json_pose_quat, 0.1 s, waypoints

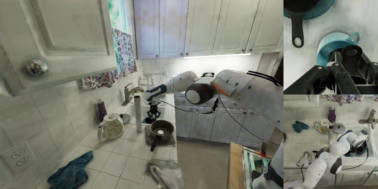R 706 -206 -66, -12 16 -98, -91 -42 4, 30. Camera 233 477 530, 62 -69 -36, -76 -65 -6
{"arm": {"position": [0.706, -0.206, -0.066], "rotation": [0.034, -0.837, 0.538, 0.093], "gripper": 0.030}}

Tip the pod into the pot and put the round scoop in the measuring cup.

{"arm": {"position": [0.718, -0.210, -0.086], "rotation": [0.044, -0.838, 0.538, 0.079], "gripper": 0.000}}
